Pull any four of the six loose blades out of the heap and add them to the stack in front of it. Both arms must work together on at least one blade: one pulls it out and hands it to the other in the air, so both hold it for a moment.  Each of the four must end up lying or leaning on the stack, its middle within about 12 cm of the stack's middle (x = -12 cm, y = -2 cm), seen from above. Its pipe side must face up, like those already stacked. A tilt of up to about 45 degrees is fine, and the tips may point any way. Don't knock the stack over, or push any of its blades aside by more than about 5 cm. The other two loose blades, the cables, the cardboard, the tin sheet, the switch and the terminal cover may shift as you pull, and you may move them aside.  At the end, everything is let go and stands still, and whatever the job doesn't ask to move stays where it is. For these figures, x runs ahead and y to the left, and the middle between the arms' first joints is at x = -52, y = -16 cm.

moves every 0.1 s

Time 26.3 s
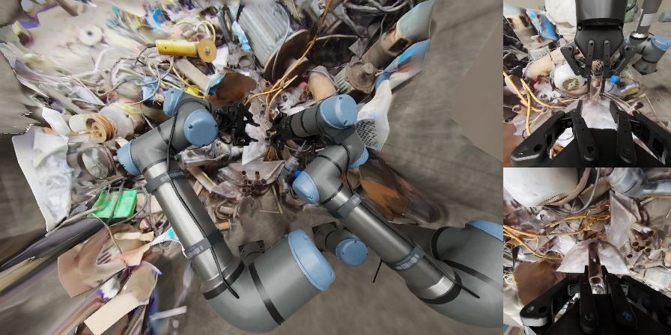C583 R529661295464593507490504401026 L519660296580559494490504401055

L521514497499499494500
L522515498499500495500
L523516498500500497500
L522514498
L517511498
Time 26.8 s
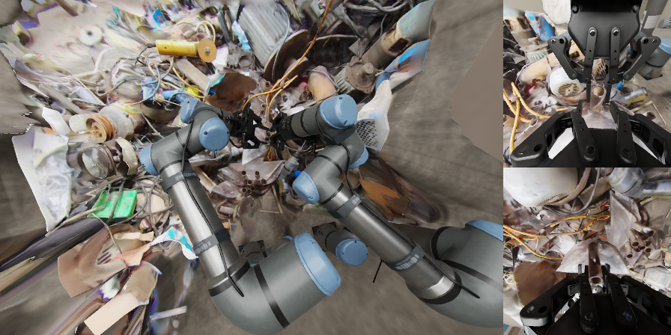C583 R529661295464593507490504401026 L529666295583555494490504401055

L513509498
L508505499
L505503499
L502501500500500500460
L502502500500500500460
